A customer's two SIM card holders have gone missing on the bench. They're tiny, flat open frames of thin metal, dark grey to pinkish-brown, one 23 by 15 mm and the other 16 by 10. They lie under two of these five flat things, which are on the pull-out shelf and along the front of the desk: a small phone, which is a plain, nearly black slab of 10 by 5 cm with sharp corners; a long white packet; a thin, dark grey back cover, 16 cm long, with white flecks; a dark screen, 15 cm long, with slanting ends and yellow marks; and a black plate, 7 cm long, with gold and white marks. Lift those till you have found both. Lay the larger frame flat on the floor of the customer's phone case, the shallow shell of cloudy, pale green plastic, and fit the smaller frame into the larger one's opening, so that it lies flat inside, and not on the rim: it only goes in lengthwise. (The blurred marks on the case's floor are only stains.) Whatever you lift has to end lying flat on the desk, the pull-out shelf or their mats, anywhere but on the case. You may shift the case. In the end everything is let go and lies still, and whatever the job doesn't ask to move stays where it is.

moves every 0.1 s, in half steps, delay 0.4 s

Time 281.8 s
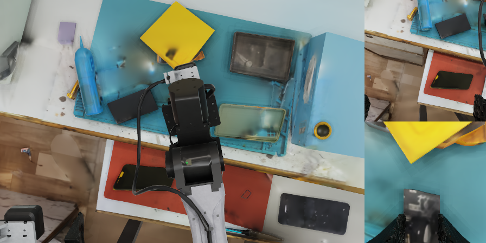C597 R497700240491593536597500524032 L446639196500588547600499503094

R502456489496500499505
R512424500496494499500
R517394517500486500500
R540408554508466501500
R565444565508448501500
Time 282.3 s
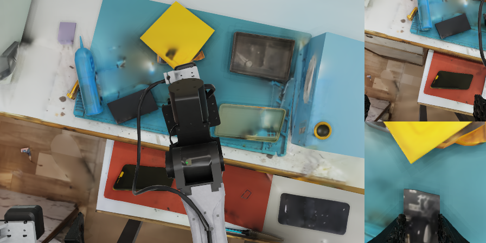C597 R497700239491594534597501524032 L446639196500588547600499503094

R562504548500450500500
R542542527492458499500
R507540503492468501500
R486518503501476504500
R481494506509482504500
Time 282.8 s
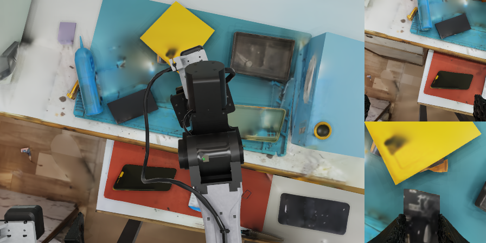C597 R506689250488593535593498537032 L446639196500588547600499503094

R483488509511486504500
R484482515513490504500
R484486515513490504500
R484486515511492506500
R484486515511492504500
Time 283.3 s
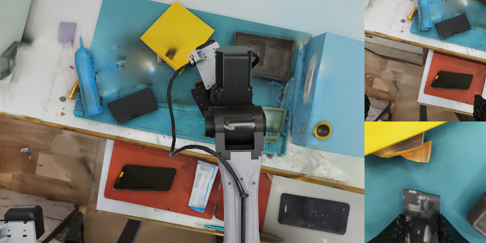C597 R510700248486596525589501546032 L446639196500588547600499503094

R484486515509492504520
R484486515511492504520
R486486515511492504513
R488486514511494502500
R488486514509494502500
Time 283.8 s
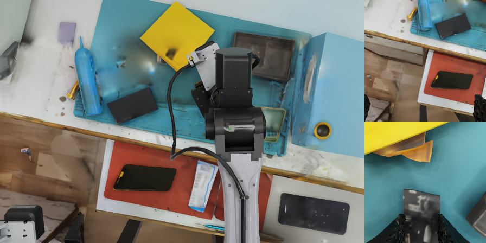C597 R510700248485595526589501546038 L446639196500588547600499503094

R489486516509494502500
R489486516509494502500
R489486516509494502500
R489486516509494502500
R488486514509496504500
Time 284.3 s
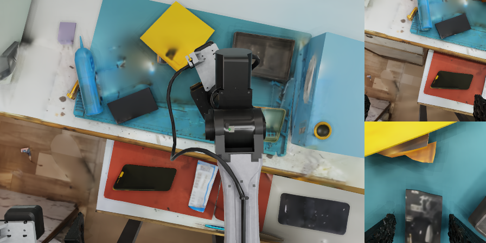C597 R510700248485595526588501547050 L446639196500588547600499503094

R490486514509496502500
R492488512507498503500
R495490507
R497490505
R499492504
R501492504
